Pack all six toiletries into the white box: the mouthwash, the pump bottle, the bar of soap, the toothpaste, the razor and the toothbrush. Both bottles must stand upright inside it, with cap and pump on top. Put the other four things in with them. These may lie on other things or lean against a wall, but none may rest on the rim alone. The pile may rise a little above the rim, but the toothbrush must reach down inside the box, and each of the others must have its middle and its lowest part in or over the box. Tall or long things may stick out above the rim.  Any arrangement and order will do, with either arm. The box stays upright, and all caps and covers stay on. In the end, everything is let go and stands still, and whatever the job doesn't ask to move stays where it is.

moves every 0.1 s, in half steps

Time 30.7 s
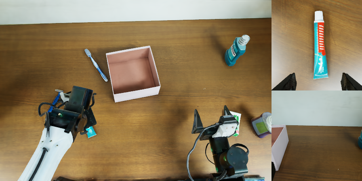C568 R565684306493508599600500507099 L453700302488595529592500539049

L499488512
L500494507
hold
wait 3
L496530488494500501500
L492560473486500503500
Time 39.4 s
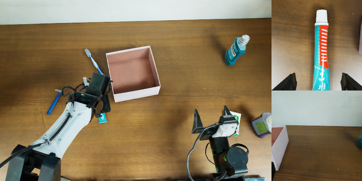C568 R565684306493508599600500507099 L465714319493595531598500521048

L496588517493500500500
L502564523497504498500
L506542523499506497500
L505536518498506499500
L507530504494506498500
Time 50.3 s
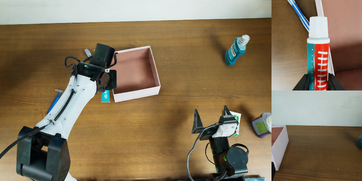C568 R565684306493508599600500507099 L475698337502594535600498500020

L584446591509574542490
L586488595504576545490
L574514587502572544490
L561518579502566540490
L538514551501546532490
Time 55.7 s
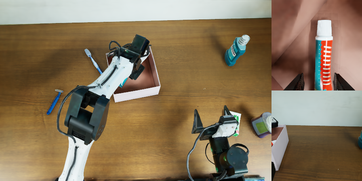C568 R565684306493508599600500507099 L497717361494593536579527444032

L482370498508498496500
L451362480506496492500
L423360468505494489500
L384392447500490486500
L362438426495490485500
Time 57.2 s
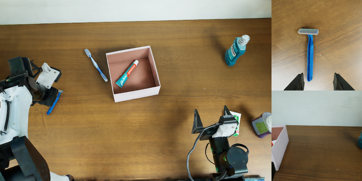C568 R565684306493508599600500507099 L424702325506596526593504464032

L450486474509520487500
L471486483509518489500
L491486499508516491500
L498488506507512493500
L502488511507508493500
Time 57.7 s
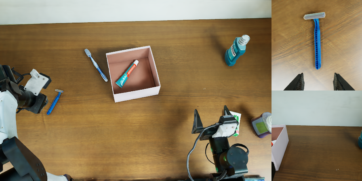C568 R565684306493508599600500507099 L416702319512596527590500457032

L501488513508504496500
L499488512506502494500
L499488512506502494500
L498488511505502496500
L499492509
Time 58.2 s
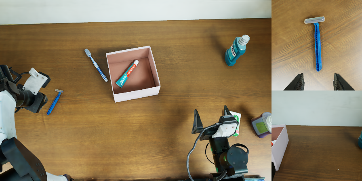C568 R565684306493508599600500507099 L416701320515595529590500456032

L501498506
hold
hold
hold
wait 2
L506526492495500497506
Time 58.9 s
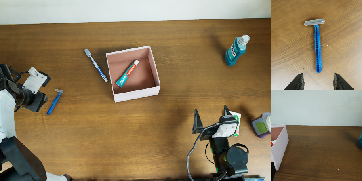C568 R565684306493508599600500507099 L416701321515594529590499456034

L512550482492500494506
L518580483489498495500
L525602480487498494500
L527608489487496494500
L527606496489494495500
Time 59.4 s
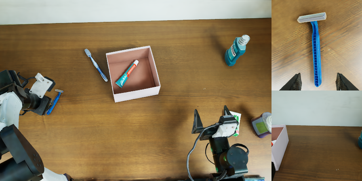C568 R565684306493508599600500507099 L417715322517595528590497456038

L518582509496494499500
L510560514499492502500
L507540512501494503500
L507532507501494503500
L511528495496496502500
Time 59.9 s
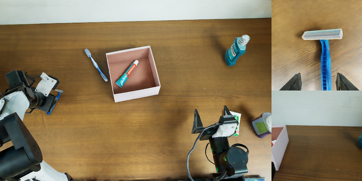C568 R565684306493508599600500507099 L417723328515593533590501457038

L512524486493496500500
L511522483493496500500
L509520482493496500500
L509520482493496500500
L509520482492496502500
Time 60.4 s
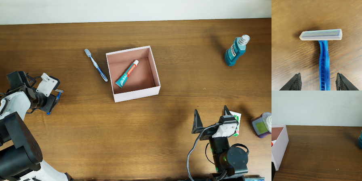C568 R565684306493508599600500507099 L417724328515593533591500458038

L507514486494498501500
L503508492
L501504496
hold
hold
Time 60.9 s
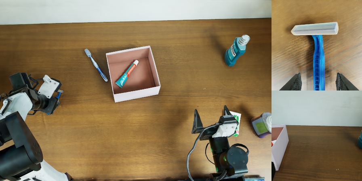C568 R565684306493508599600500507099 L418726326514594530591499459038

hold
hold
L502498501500500500468
L502498501500500500468
L500498500500500500487
L499498502
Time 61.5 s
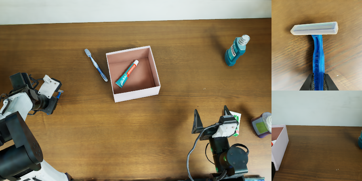C568 R565684306493508599600500507099 L418726326514594530591499459011

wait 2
L498470518508502503490
L498440532513502506490
L516410542516504505490
L531380551520506506490
L561364557519508503490
L583366555516508498490
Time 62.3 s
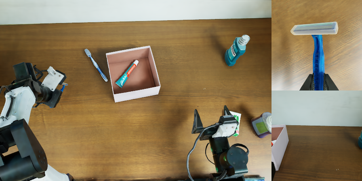C568 R565684306493508599600500507099 L425715329516594531589500455011

L611388549507508493490
L625408547501506491490
L633418545501504488490
L636422549501502488490
L636440549499500487490
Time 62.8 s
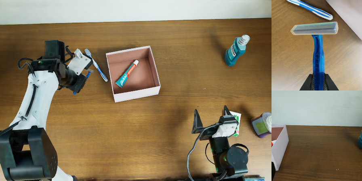C568 R565684306493508599600500507099 L456697338525593526583494445011

L639456547494498487490
L642474543493498486490
L643482544494498487490
L644492547494498487490
L645498545493500486490
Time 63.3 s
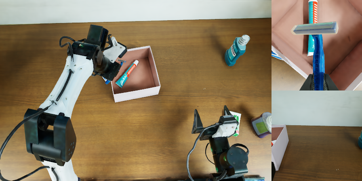C568 R565684306493508599600500507099 L484694345531593521580487441011

L628500539493498486490
L612500533493496486490
L581496522493494488490
L561496516496494492490
L532494509497494493490
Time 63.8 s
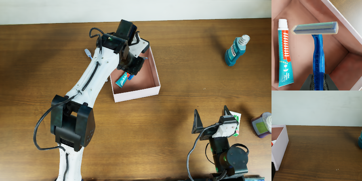C568 R565684306493508599600500507099 L506697350535592516579480442011

L518492509499496494490
L508490510
L506490509
L506492506
L506492506
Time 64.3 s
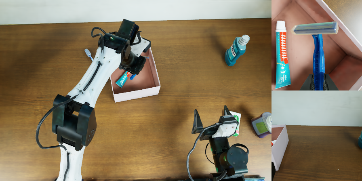C568 R565684306493508599600500507099 L507696350536592516580479444011

L506492506
L502494504
hold
hold
hold
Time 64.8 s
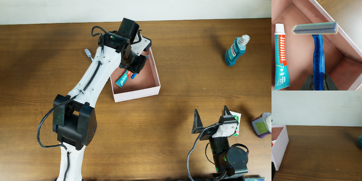C568 R565684306493508599600500507099 L507695351537591516579478443011

hold
L496526488495500504490
L489550476489500505490
L489578473488500507490
L489592473489500505490
L492590483492500504490
L491590485493500503490
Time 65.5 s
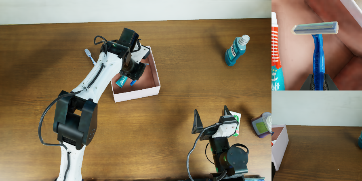C568 R565684306493508599600500507099 L507708349536592513580477444011

L493590488
L493590486495500504490
L496570492498500503491
L498550499502500501491
L499532504504500501490
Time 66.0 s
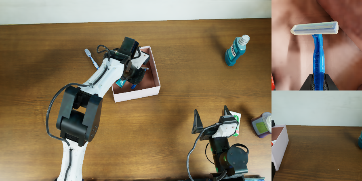C568 R565684306493508599600500507099 L508720351537592515579477444011

L499526504503500499490
L495524497
L494524491
L495518489
L495516489
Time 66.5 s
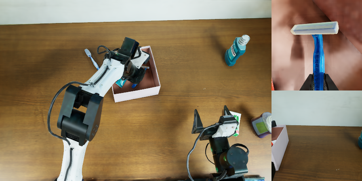C568 R565684306493508599600500507099 L508721352538591517579478443011

L495516489
L495516489
L495514489
L496510492
L498504496
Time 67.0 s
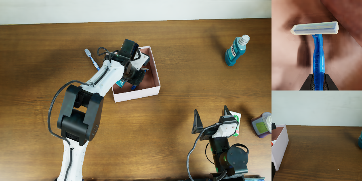C568 R565684306493508599600500507099 L508723350537592515579477444011

hold
hold
hold
L500500500502500501514
L499498502502500501512
L499498502502500501509
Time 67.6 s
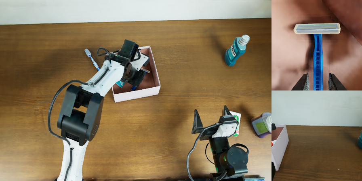C568 R565684306493508599600500507099 L508723350537592515579477444022

hold
hold
hold
L505464515507500497500
L509432530513500494500
L511406531513500494500
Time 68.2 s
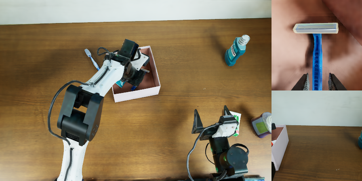C568 R565684306493508599600500507099 L508722351537592515579477444022

L511384531516500494500
L502364526516498494500
L493348524517494492500
L462344525513472492500
L427352524507452493500
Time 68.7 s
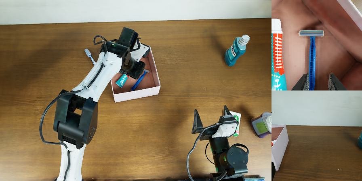C568 R565684306493508599600500507099 L507707351537592516580477445022

L389386527499430494500
L367414534496418495500
L358434545496412495500
L357442549497410493500
L359450551497410493500
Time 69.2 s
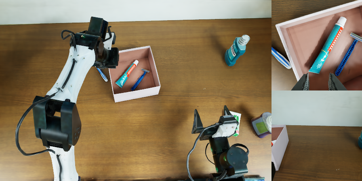C568 R565684306493508599600500507099 L482697357528593525596474489022

L360450552499410494500
L373456543499416494500
L384472534496422495500
L413488519494436498500
L433498514494448498500
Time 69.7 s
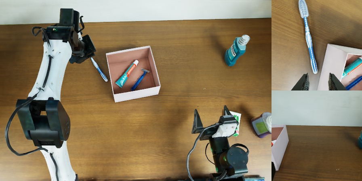C568 R565684306493508599600500507099 L458692364516593532588472537022

L463500509496466499500
L477496509498480499500
L485492509500488500500
L486492510502490501500
L486492510502492501500
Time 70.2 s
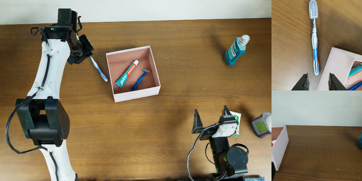C568 R565684306493508599600500507099 L455693364513594531584473548022

L486492510502492501500
L488494507502494501500
L492498504
hold
hold
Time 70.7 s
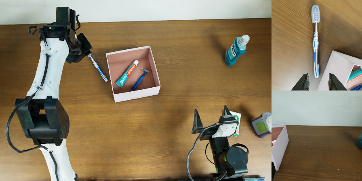C568 R565684306493508599600500507099 L453692365511594532582473550022

hold
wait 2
L502528494493500500505
L503556488486502500505
L508578496486502500500
L514590504487502498500
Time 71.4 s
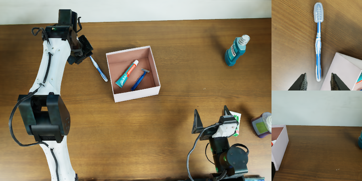C568 R565684306493508599600500507099 L453698366511595529582474551026

L517592514489502498500
L522594517491502496500
L524598514489502495500
L526598512489502495500
L526580508492502494500
